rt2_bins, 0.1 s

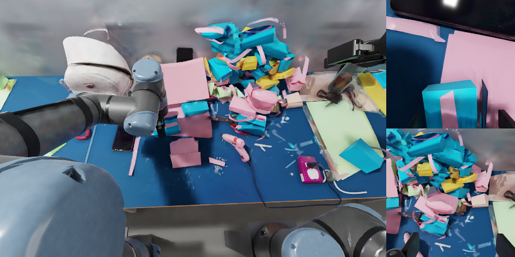R 372 -340 426, 49 0 -87, 0 -100 0, 88. L 436 98 31, 0 0 -100, 99 16 0, 88. Camera 69 5 743, 44 -4 -90, -4 -100 3

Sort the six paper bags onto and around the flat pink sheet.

0 128 128 128 128 128 128 0 128 127 128 128 128 129 0
